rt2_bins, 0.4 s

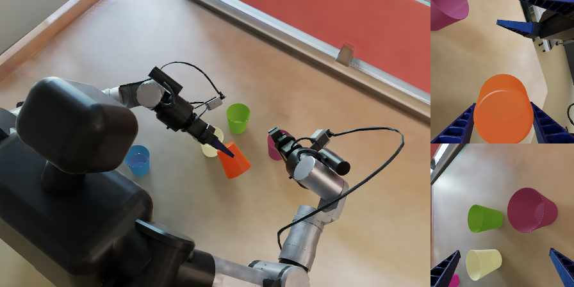R 524 -201 164, 53 58 -62, -7 -70 -71, 103. L 418 -96 165, 16 -88 -45, -35 -48 81, 63. Camera -126 -432 1300, 42 29 -86, 57 -82 0

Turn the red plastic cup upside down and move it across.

0 145 130 108 79 112 160 0 113 130 112 174 101 95 114
